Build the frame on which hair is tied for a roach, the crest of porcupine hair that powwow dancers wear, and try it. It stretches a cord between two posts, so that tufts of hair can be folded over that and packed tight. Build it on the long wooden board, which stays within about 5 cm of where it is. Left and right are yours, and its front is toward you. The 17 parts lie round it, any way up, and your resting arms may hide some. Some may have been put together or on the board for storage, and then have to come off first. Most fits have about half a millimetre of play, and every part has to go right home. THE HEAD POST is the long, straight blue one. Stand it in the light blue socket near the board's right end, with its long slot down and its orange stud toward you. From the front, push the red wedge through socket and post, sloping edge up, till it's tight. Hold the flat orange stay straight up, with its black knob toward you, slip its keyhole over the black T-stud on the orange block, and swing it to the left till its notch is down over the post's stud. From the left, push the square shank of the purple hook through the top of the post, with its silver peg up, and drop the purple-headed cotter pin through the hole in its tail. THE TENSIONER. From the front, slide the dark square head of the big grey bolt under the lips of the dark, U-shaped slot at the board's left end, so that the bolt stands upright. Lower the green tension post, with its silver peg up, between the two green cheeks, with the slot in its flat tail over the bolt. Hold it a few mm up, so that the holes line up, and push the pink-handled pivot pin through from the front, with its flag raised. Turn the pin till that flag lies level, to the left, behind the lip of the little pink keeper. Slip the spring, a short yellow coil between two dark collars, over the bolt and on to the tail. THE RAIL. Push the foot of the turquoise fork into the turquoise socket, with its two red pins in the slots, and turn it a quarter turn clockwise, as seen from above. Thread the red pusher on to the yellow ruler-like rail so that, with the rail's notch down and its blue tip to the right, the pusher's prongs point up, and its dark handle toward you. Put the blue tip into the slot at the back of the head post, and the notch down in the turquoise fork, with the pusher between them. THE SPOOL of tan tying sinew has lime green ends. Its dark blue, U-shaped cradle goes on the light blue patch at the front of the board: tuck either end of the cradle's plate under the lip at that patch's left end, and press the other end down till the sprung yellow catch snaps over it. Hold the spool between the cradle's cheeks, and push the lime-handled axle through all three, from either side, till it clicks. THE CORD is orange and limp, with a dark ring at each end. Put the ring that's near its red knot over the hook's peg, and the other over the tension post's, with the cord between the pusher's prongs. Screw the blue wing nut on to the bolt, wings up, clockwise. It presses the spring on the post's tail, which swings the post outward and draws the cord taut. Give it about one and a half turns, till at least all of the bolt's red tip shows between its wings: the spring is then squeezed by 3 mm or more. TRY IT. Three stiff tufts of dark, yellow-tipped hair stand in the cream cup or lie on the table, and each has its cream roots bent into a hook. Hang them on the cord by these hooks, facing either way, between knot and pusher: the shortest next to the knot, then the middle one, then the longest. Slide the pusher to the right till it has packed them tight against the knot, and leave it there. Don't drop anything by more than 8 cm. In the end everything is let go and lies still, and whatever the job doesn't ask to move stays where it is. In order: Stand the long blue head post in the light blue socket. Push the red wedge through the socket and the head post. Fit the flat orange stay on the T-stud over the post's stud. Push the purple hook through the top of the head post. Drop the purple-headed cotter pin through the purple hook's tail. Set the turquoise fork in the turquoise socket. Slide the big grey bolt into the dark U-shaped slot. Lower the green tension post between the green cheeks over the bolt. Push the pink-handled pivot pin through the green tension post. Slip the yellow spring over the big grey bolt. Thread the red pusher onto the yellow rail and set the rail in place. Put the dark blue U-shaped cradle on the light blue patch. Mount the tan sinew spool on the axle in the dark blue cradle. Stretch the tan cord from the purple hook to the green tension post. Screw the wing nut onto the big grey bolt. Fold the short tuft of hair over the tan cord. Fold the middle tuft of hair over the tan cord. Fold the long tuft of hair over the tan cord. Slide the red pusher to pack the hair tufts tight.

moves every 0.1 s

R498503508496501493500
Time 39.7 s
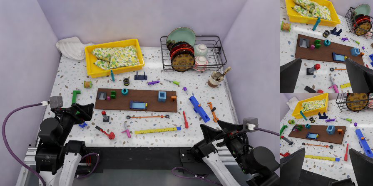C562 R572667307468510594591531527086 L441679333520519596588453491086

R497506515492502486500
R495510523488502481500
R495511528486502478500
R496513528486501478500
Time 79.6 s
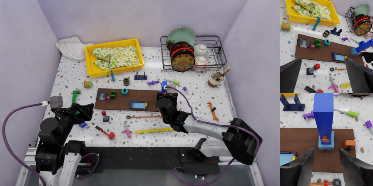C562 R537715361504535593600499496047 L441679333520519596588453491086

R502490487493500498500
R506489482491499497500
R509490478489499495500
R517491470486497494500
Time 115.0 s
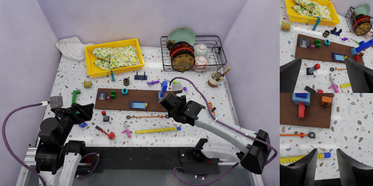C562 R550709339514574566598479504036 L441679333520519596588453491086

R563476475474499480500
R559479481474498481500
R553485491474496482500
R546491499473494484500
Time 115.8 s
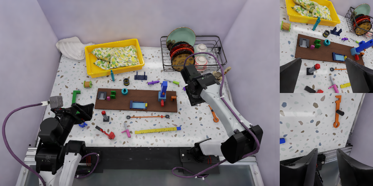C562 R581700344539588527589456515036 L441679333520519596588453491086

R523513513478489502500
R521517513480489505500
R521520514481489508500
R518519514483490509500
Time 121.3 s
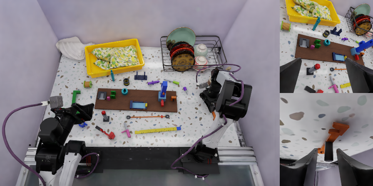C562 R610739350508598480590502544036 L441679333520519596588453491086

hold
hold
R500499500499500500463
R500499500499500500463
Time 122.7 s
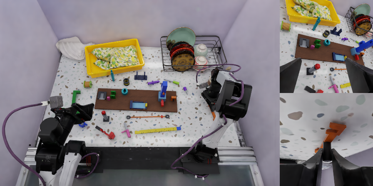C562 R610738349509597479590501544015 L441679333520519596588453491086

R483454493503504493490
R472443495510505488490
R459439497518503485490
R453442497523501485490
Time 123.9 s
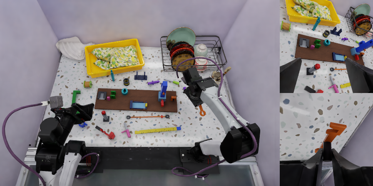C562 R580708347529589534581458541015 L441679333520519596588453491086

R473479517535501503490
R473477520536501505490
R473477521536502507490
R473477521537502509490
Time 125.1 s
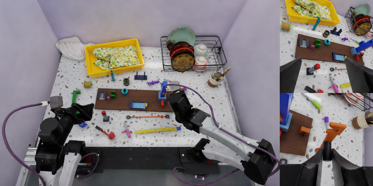C562 R558705354516543589586450509015 L441679333520519596588453491086

R477495505530507526490
R480500502527507526490
R483501501522505524490
R485502501519504523490
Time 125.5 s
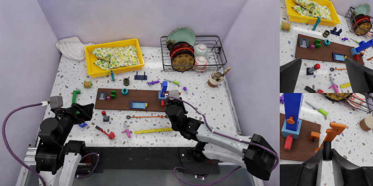C562 R554711353513530594591458501015 L441679333520519596588453491086

R487502507515502519490
R489501511512501516490
R490496512510501514490
R493494511508501512490
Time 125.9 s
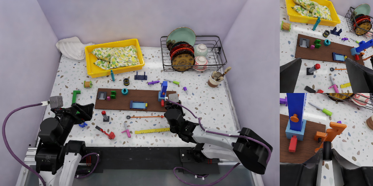C562 R552717354512525596594465497015 L441679333520519596588453491086

R496494509507501509490
R498497508505500507490
R499500506504500505490
R499499506503500505490
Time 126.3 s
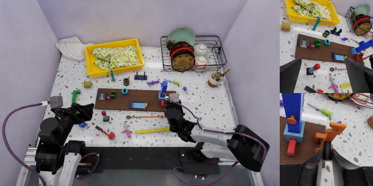C562 R553718356514524596594466495015 L441679333520519596588453491086

R498499505503500505490
R499499505503500504490
R498498504503500504490
R498496504504499505490
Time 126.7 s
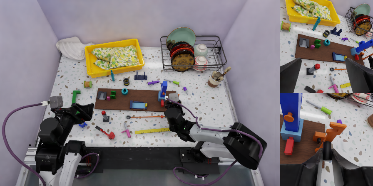C562 R553720356515526596593465495015 L441679333520519596588453491086

R496493503504499506490
R497493503504499505490
R496493502504499505490
R496493502504499505490
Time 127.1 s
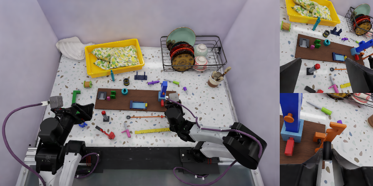C562 R553720356514525596594465495015 L441679333520519596588453491086

R497493502504499505490
R497494502503500504490
R498494502502500503490
R499495501
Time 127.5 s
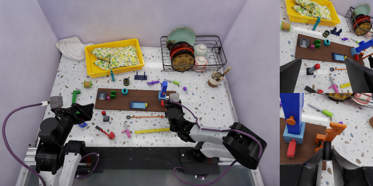C562 R553720357513523596595468495015 L441679333520519596588453491086

R500497501
R500498501
hold
hold
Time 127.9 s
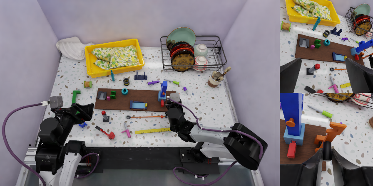C562 R553719357513523597595469495016 L441679333520519596588453491086

hold
R498500502501500502490
R497500505501499504490
R498501506501499503490
R499503507
R499504505
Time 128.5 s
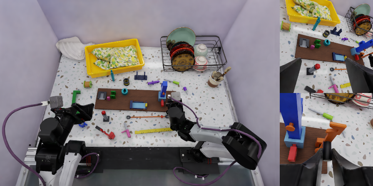C562 R553718359512522597596473494016 L441679333520519596588453491086

R500504505499500499490
R500503503
R500502502
R498501501
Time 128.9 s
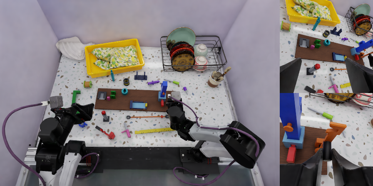C562 R553719359513523597596472494016 L441679333520519596588453491086

R498500501
R498500501
R498500501
R498500501
R498499501
R499498501
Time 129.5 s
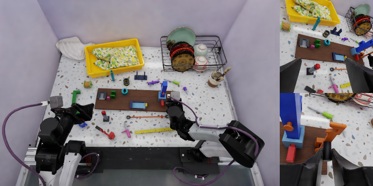C562 R553720359513523596596471494016 L441679333520519596588453491086

R499498501
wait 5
R500500501
R500500503
R500500504
R500501504
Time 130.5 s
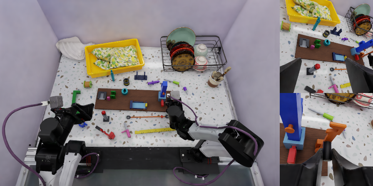C562 R553719360513523597596471494016 L441679333520519596588453491086

R500500503
hold
hold
hold
R499500504
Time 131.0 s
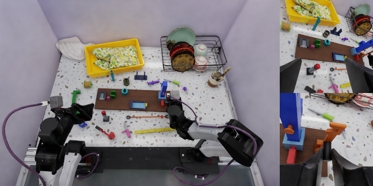C562 R553719361513523597596471494016 L441679333520519596588453491086

R499499506500499501490
R499499507
R500500507
R500500505
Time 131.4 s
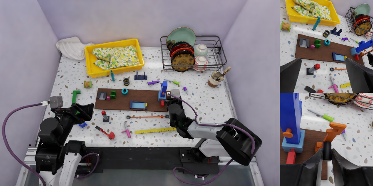C562 R553719362512523597596472494016 L441679333520519596588453491086

R500500503
hold
hold
R498497500502501493490
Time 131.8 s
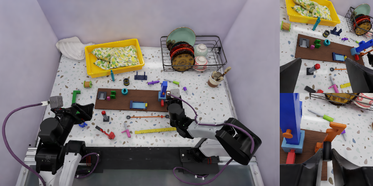C562 R553719363512523597596471495016 L441679333520519596588453491086

R498494500504502486490
R494494500504502480490
R494495500504503478490
R494496499503502478490
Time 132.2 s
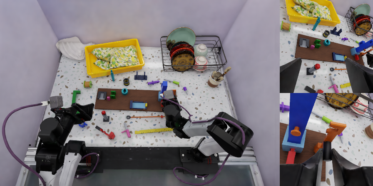C562 R550720363515519597589454495016 L441679333520519596588453491086

R494497499502502478490
R494499499501502480490
R495500499500502481490
R496501499499502483490
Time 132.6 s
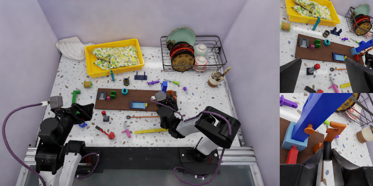C562 R548720363518516597578438496016 L441679333520519596588453491086

R497502499498501486490
R497501499498502487490
R497501500498502487490
R496501500498501485490
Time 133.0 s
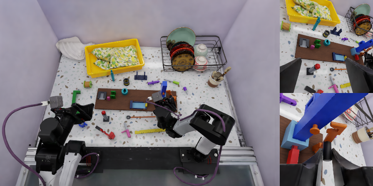C562 R547721363522515597573432494016 L441679333520519596588453491086

R495500501498500484490
R494500500498499483490
R493501501498498483490
R492502501498498483490
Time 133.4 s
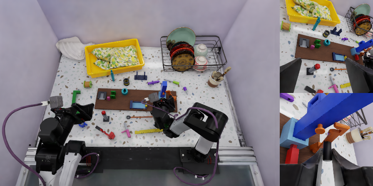C562 R546721363525512596563423494016 L441679333520519596588453491086

R491502501498498484490
R491503500498498487490
R491504500498498490490
R492505500498497492490
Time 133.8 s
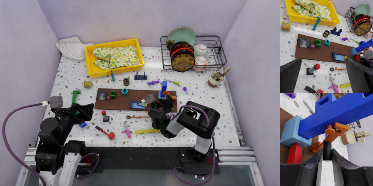C562 R545722363527511596553416495016 L441679333520519596588453491086

R494504500498497494490
R495503500498497496490
R495503500498497497490
R495503500498498498490
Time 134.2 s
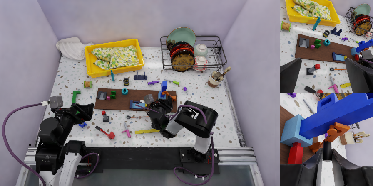C562 R544722363527510596551414495016 L441679333520519596588453491086

R495503500498498498490
R496502500498498498490
R496502500499498498490
R497502500
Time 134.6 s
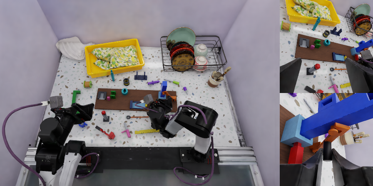C562 R544723363527511596550413496016 L441679333520519596588453491086

R497502500
R497501500
R498501500
R498501500
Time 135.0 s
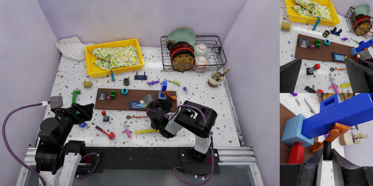C562 R544723363526511596548412497016 L441679333520519596588453491086

R498501500
hold
hold
R501501500500499510490
R503501499501499518490
